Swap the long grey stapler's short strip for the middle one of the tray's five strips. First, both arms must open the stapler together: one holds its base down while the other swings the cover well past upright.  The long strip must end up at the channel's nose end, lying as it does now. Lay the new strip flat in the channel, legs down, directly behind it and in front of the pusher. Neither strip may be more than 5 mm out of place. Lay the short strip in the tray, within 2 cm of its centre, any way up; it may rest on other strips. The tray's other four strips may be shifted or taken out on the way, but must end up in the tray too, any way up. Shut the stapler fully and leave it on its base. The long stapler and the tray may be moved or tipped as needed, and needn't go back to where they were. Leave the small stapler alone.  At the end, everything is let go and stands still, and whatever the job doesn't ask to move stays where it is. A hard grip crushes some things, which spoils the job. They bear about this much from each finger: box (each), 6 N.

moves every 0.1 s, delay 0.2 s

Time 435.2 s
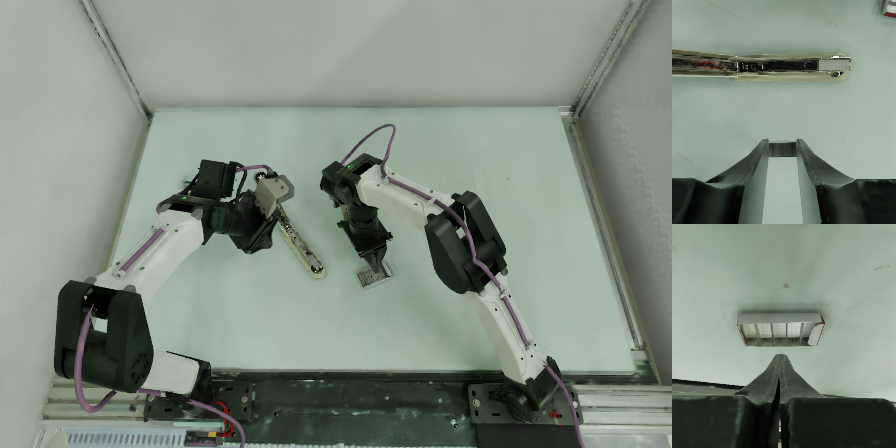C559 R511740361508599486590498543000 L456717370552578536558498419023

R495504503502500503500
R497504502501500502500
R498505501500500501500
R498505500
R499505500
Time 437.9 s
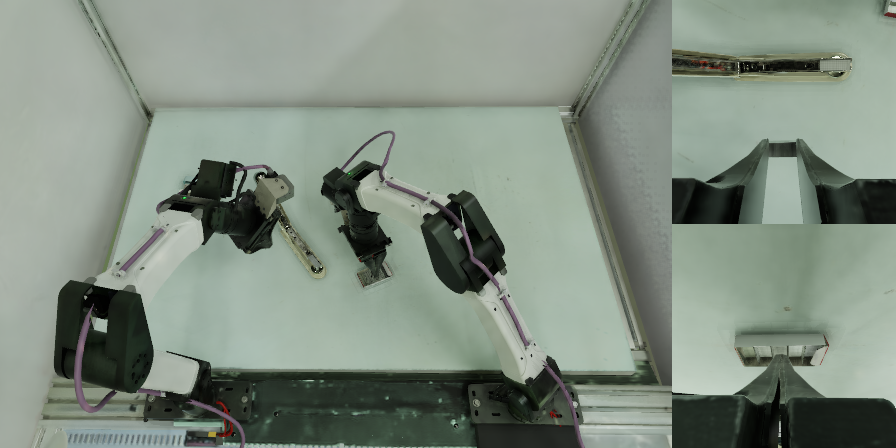C559 R511743362507599487591499542000 L456717370552578536559499419023

R499498501
R498499501
R498500500
R498500500
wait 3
R499502499499500499500
R500505498
R500507498498500499500
R500508498
R500508498498500498500
R500508498
R500507498
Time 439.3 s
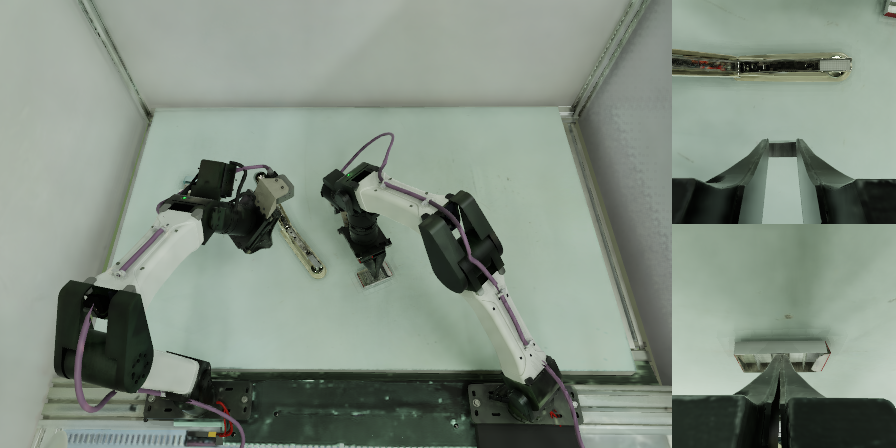C559 R511745362508599486591499542000 L456717370552578536559499419023

R500507498
R500507498
R500507498
R500507498
R500507498
R500506498
R501506498
R501506497
R501505497
R501505497
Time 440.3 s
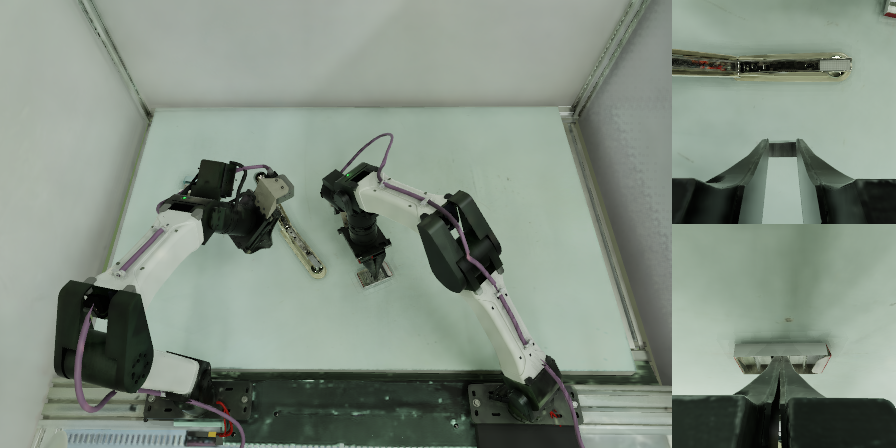C559 R511745362508599486591499542000 L456717370552578536559499419023

R501505497
R501505497
R501505497498500499514
R501505497498500499508
R501505497498500499507
R501506497499500499506
R501505497499500499506
R501505497499500499506
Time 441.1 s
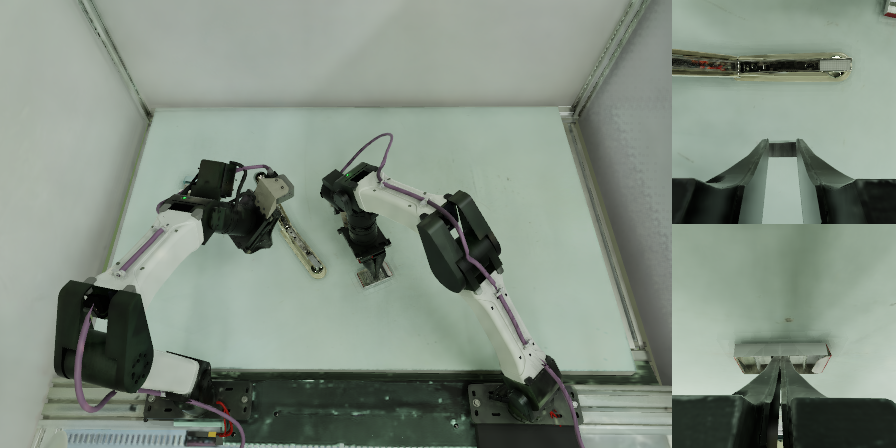C559 R511745362508599486591499542001 L456717370552578536559499419023

R501505497499500499506
R501506497499500499506
R501503498500500499506
R500500499500500500506
R500497499501500500506
R499495500501500501506
R498492500502500502506
R498490501502500502506
R498487502503500503506
R497484502504500503506
R496478503505500504506
R495472505506500506506
R494466505508500507506
R493461506509499508506
R493461506509499508506
R494464506508499507506
R495470504506500506506
R497474503505500505506
R497474503505500505506
R497474503505500505506
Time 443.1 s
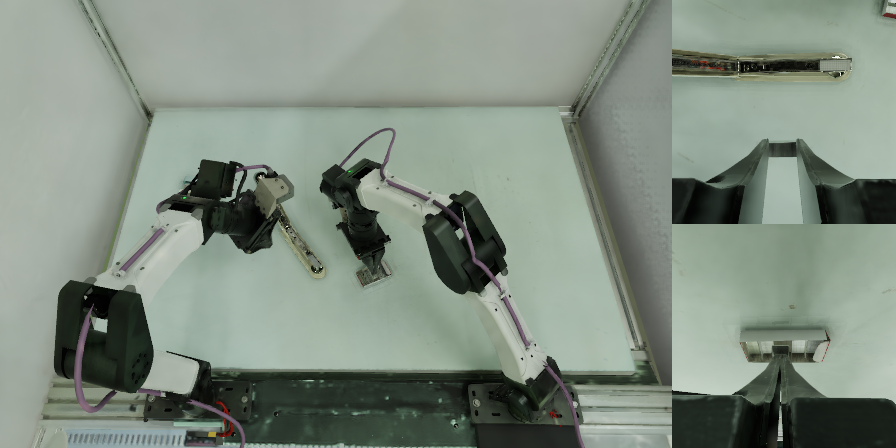C559 R509742363505599489591500542001 L456717370552578536559499419023

R497476503505500504506
R498480502504500504506
R499488501503500502507
R501496500500500500507
R502502499499500499506
R502504498499500499506
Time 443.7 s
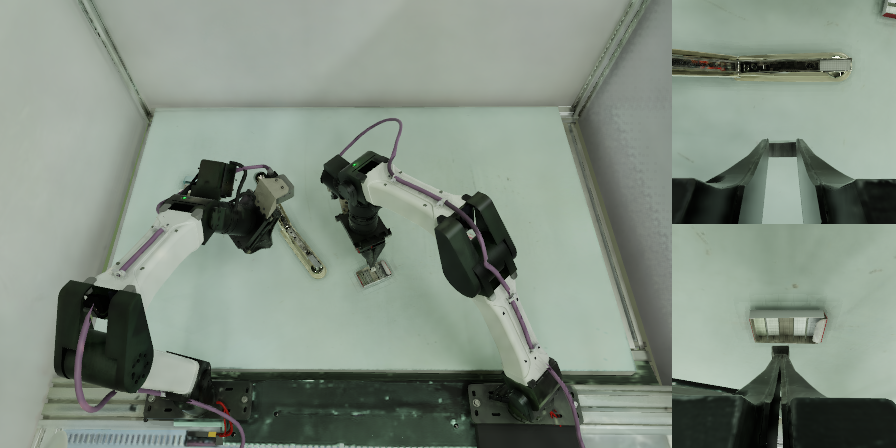C559 R508734364500600495591502542001 L456717370552578536559499419023

R501504499499500499506
R501504499499500499506
R500503500499500499506
R500503500499500500506
R500503500499500500506
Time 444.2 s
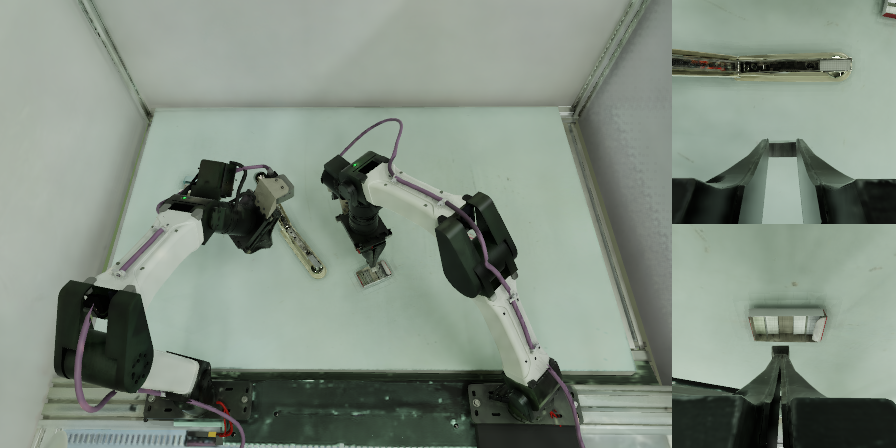C559 R509735364501600494591502542001 L456717370552578536559499419023

R500503500500500500506
R500503501500500499506
R500503501500500499506
R500502500499500499506
R499502500499500500506
R499502500500500500506
R499501501500500500506
R500500501500500500506
R499500501500500500506
R499500501500500500506
R499499501500500500506
R500499500500500500506
